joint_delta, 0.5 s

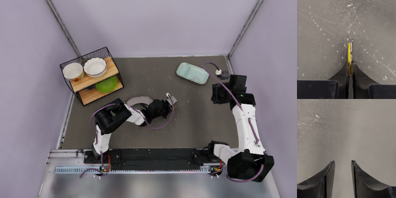R joints -9 60 58 -48 -11 -13, 269 -320 189, 64 10 -76, 15 -99 0, 28. L joints -55 114 48 43 2 2, 281 -101 34, 50 -78 -39, -84 -54 0, 4. Camera -165 16 960, 49 3 -87, 0 -100 -3

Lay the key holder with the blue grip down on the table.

R500500500500500500501 L501522490530503500496
